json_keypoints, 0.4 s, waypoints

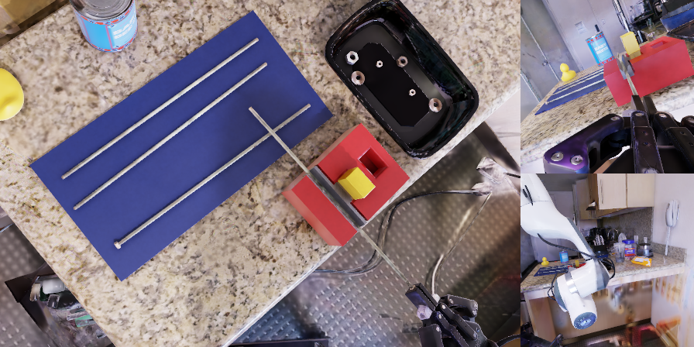R 362 -141 49, 75 66 1, 59 -68 -43, 6. Camera 455 200 708, 10 -19 -98, -2 -98 19
{"arm": {"points": [271.6, -219.5, 48.1, 354.5, -132.0, 54.5, 369.9, -149.6, 43.3]}}

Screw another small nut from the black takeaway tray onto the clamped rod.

{"arm": {"points": [274.7, -222.0, 49.1, 361.8, -139.3, 58.2, 366.6, -144.8, 39.6]}}
